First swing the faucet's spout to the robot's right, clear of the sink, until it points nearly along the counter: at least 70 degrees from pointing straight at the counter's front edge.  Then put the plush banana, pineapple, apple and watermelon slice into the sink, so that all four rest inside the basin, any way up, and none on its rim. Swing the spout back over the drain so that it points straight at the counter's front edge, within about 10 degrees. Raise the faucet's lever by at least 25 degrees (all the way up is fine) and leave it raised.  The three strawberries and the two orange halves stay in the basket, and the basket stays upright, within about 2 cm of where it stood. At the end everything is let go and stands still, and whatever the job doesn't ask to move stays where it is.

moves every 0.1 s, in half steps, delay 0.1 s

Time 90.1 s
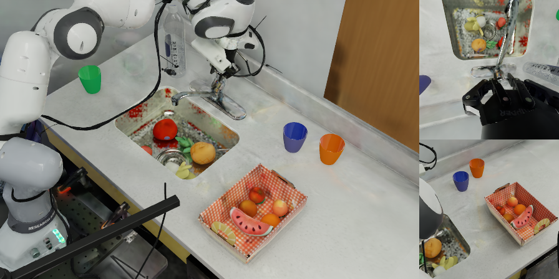C549 R504786567480597515431476568034e415691499

R503500495500500498466
R503500495
R503500495
R503500495
R503500495
R503500495
R503500495
R497502495500500492490
R493502495503500487490
R486506493507500476490
R480508492510500469490
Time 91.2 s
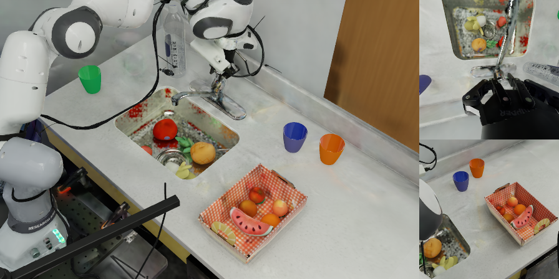C549 R504786567482597515430476568034e415691499

R474512491511500465490
R469514488510500463490
R467516489512500463490
R464518487512500463490
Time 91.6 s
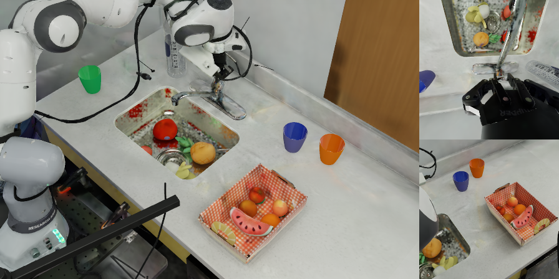C549 R502787566498598521427484566034e405683495

R467520489512500463490
R467522489511500465490
R467524489511502465490
R467526489513502466490
